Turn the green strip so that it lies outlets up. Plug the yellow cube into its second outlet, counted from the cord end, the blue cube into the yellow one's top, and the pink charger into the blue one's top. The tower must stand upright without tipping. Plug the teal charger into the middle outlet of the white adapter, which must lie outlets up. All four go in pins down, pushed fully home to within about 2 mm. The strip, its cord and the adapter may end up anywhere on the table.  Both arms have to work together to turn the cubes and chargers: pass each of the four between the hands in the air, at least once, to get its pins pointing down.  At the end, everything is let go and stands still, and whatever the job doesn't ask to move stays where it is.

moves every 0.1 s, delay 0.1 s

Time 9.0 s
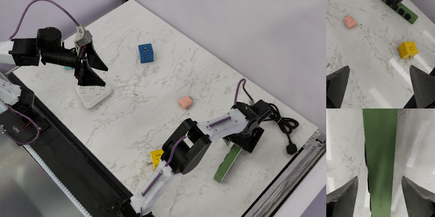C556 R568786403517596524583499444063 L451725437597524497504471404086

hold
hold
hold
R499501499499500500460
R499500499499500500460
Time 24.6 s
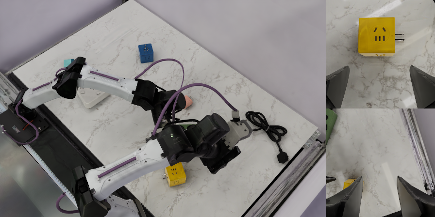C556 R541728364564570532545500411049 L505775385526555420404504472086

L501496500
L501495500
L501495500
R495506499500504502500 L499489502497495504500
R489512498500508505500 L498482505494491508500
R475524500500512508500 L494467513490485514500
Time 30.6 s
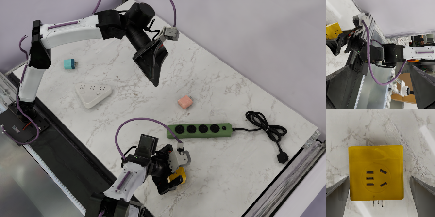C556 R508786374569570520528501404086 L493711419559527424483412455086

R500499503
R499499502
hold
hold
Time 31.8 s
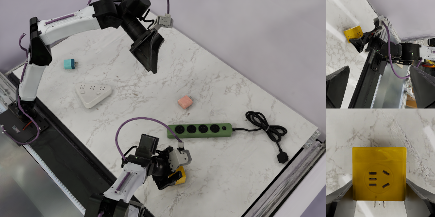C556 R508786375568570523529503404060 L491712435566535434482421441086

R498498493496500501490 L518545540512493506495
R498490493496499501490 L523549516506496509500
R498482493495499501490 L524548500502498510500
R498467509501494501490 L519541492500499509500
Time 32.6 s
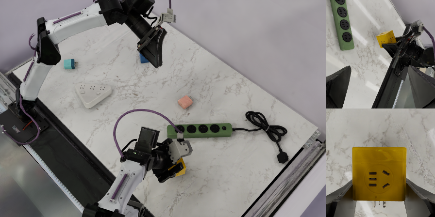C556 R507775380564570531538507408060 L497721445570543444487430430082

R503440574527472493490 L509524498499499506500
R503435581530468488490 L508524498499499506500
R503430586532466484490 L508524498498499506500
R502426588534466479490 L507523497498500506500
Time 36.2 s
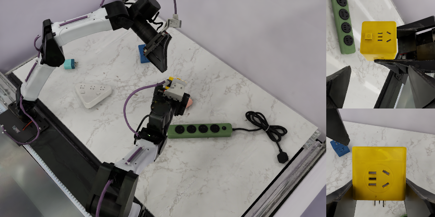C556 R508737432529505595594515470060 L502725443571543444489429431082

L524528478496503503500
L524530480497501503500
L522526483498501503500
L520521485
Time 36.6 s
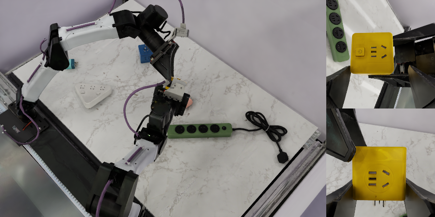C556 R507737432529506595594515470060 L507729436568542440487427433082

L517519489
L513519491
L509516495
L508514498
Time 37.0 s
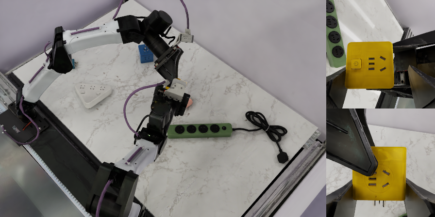C556 R508737432530506595594515470060 L510731433568542440487426434082

L507513498
L507514498
L507513498
L507514498
L506513498
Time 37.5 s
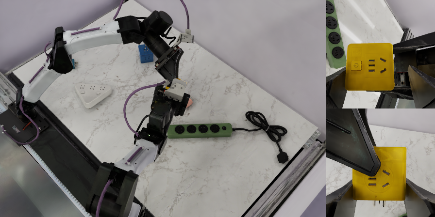C556 R508737432530506595594515470060 L511732433568542440487426434082

L504510500
L501505501
hold
L499498501
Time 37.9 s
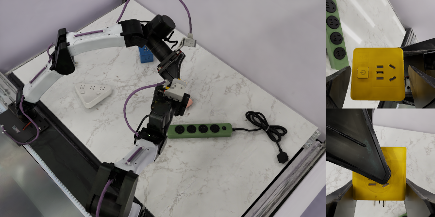C556 R508737432530506595594515470060 L512735432568543440488426434082

L499498501
L499498501
L499498501
L499498500
L499498500
L499498500
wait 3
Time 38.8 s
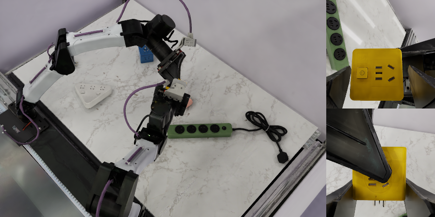C556 R508737432530506595594515470060 L513735433568543440488426434082

hold
hold
L499501500500500500460
L499500500500500500460
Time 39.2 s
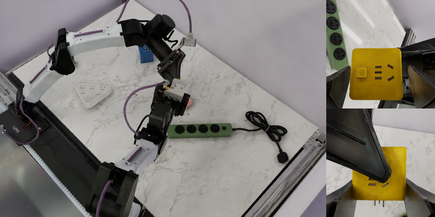C556 R508737432530506595594515470060 L512735433568543440488426434076

L499500500500500500460
L499499499499501500460
L499500499499501500460
L499500499499501500460
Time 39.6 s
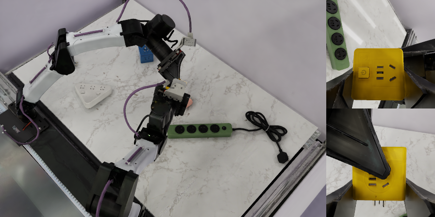C556 R508737432530505595594515470060 L513735433568543441488427433060

hold
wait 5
R500501499500499500521
R500501499500499500521
R498502497499499501520
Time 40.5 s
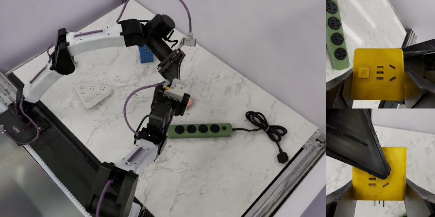C556 R508737432529505595594515470069 L512735433568543440488426433060

R498504494
R495506483497500501500
R492508473496500502500
R487509461496500503500 L502499502501499499490
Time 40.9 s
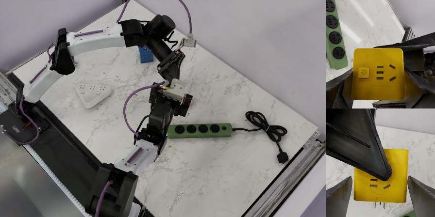C556 R507736431528505596595515471080 L512735432567543439488426434060

R484510457496499504500 L502499503502499499490
R489517460495498510500 L508502505507496496490
R496522465494497515500 L515506506512494494490
R512535471492498526500 L524513504519491491490
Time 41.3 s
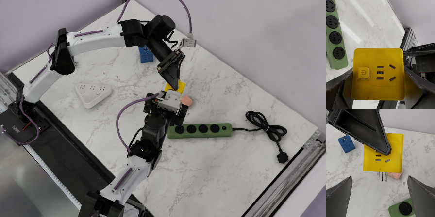C556 R504733419527502596595516473080 L512736433567543440488426434060

R521546475490498535500 L531515499526490488490
R529553476490499545500 L539521493534488485490
R530554477492499551500 L545524491539485483490
R529547479497500555507 L551527494543482481490
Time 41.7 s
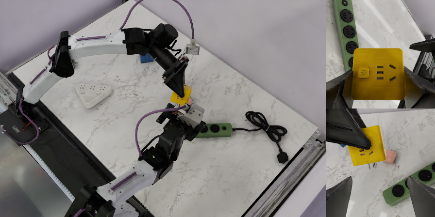C556 R516742410529516594585540467080 L519743430573550454489442420060

R528535481502501555507 L555527500545479480490
R527528483506502553505 L555526506543478480490
R528525484508503553500 L554530510540478481490
R528525484509505550500 L543530510531481485490
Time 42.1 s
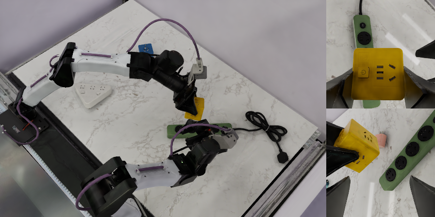C556 R530756403524530592553576461086 L531754423584551481493476403060

R530524484510506548500 L535522509523485487490
R525520486509506539500 L524505511515489488490
R521516489508505532500 L518493511510492488490
R512508494506503521500 L514485511507493489490
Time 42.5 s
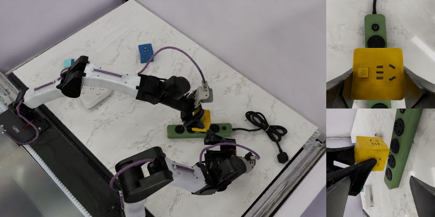C556 R542766397519534592510592463086 L537769422586551497500495400060

R506503497505501513500 L510489509506494492490
R501499499503500507500 L507492508505495494490
R499498499502499505500 L507492507505496495490
R498498500502499504500 L506492506504496495490
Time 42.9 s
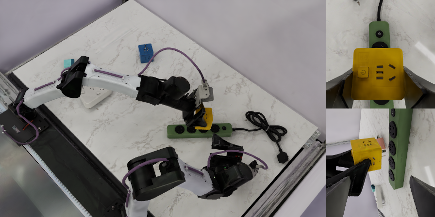C556 R545768396518533593498594466086 L539768423588548500501497400060

R498498500501499504500 L506492506504496495490
R498500500501499504500 L506491506504496495490
R498500499501499504500 L506492506504496495490
R498501499501500504500 L505493505504496496490
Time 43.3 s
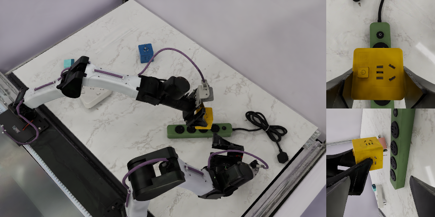C556 R545767396517532593499595467086 L539767423588547501502498400060

R498502499500500503500 L504495503503497497490
R497502500 L502497501
R497502500
R498502500
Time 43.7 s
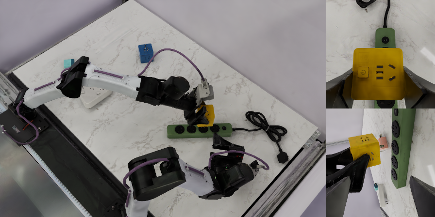C556 R545767396517532593497595468086 L540765425590544505505501400060

R498502500
hold
hold
L500502498
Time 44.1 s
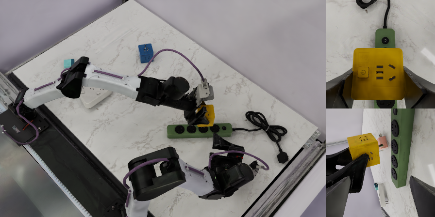C556 R545768396516532593496595468086 L540765424590543505505501400060

L500503497
L500505495501500500490
L500507493
L500508493
L499511494
L499514496501500502490
L498514499
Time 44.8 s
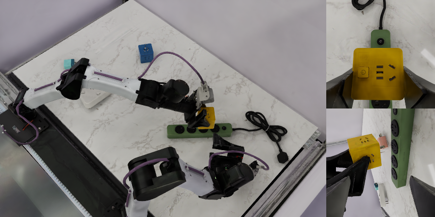C556 R545768396516532593496595468086 L541765422590542505505502400060

L498513500
L498511501
L498509501
L498508501
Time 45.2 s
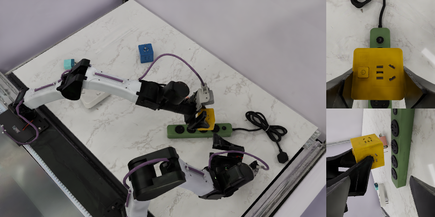C556 R545768396516532593496595468086 L541767421590543505505502400060

L498508500
L498507501
L498507500
L499505500
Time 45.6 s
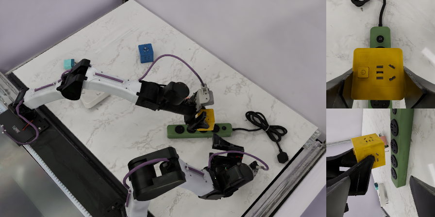C556 R545768396516533593496595468086 L540768421590543505505503400060

hold
hold
hold
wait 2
L501499500
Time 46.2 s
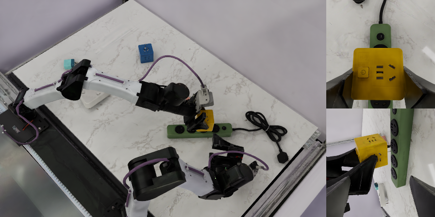C556 R545768396516533593496595468086 L540769422589544506505503400060

L501500501499500499490
L501501501
L500502501
L500504501
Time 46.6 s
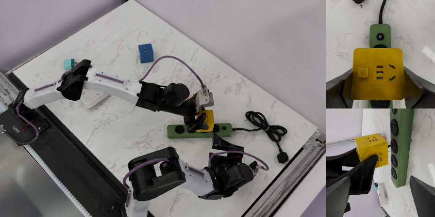C556 R545768396516533593496595468086 L540770421590544506505503400060

L499506501
L499504501
L500504501
L499505501
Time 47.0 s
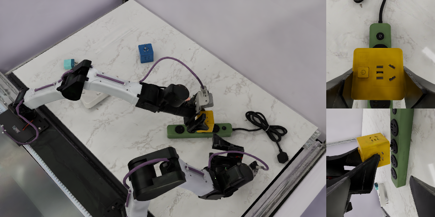C556 R545768396516533593496595468086 L540771421590544506505503400060

L499503501
L499503501
L499502501
hold
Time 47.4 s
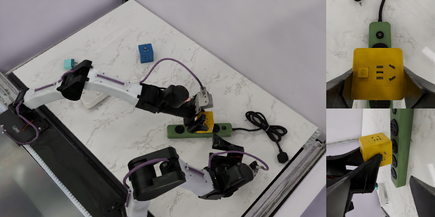C556 R545768395516533593496595468086 L540772421590544505505503400060

hold
hold
hold
L500497501
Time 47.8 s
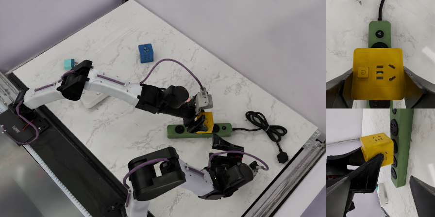C556 R545768395516533593496595468086 L540773421590544505505503400060

L500497501
L500497501
L500498501
L501499501
L500503501
L499508501499499501490
L496518501499499504490
L492526502500499507490
L489533502500499510490
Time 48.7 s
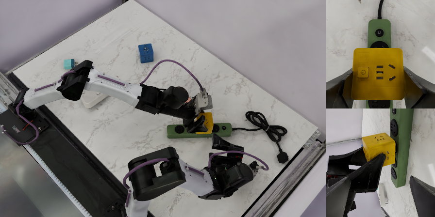C556 R545768395516533593496595468086 L540774421590544505505502400060

L486542503501500512490
L485545503501500514490
L482550503501500515490
L480554502501500517490
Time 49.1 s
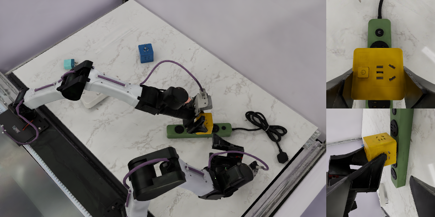C556 R545768395516533593496595468086 L540775421590544505505502400060

L478559502502500519490
L475563503502500520490
L473568503502500522490
L473570504502500522490
L472571504502500523490
L472571504502500523490
L472571503502500523490
L477562502502500519490
L482554502501500516490
L490534502501500509490
L497515501500499503490
L499509501500500502490
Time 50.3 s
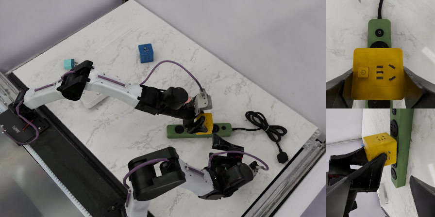C556 R545768395516533593496595468086 L540775421590543505505502400060

L501502501499499500490
L501503501
L501503501
L501503501
L501503501
L501504501
L501503501
L501503500
L500503500
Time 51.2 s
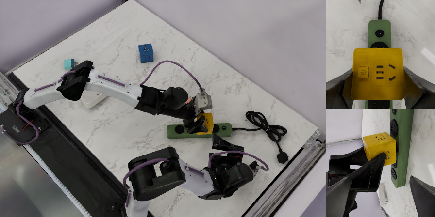C556 R545768395516533593496595468086 L540774421590543506506501400060

L500503500
L500503500
L500503500
L500503500
L500503500
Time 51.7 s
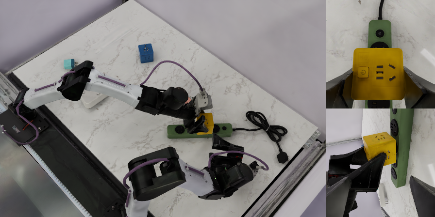C556 R545768395516533593496595468086 L540774421590543506506501400060

L499503500
L495512500501501505490
L491521501501501508490
L486534502502501512490
L482546501502501516490
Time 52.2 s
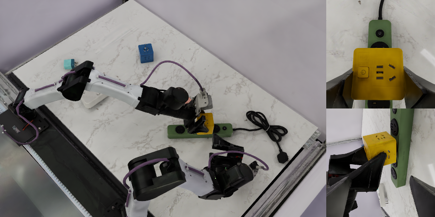C556 R545768395516533593496595468086 L540774421590543506506501400060

L479553501502501518490
L476560502502501520490
L473565503503501522490
L470571502503502523490
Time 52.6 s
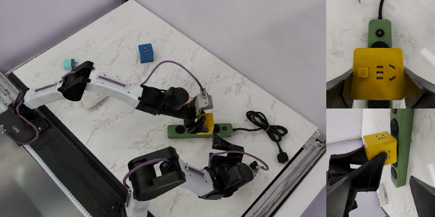C556 R545768395516533593496595468086 L541775421590543506506501400060

L467577502503502525490
L464583503503502527490
L462586503503502528490
L461590503503502529490
L461589503503502529490
L461588503503502529490
L462588503503502528490
